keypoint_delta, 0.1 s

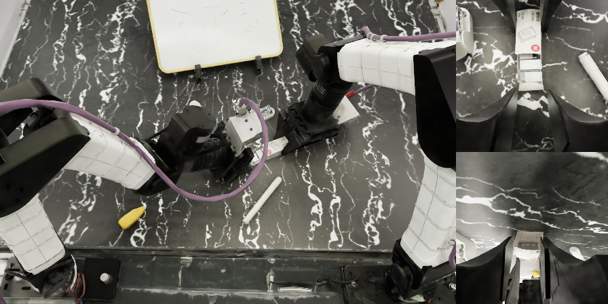R 129 694 393, -19 98 -9, 42 0 -91, 32. L 40 688 350, 80 49 35, 40 1 -92, 35. Camera 707, 1 88 47, 100 -1 0

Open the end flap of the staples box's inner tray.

R497499497500500496496499504 L501489500504499494499498505
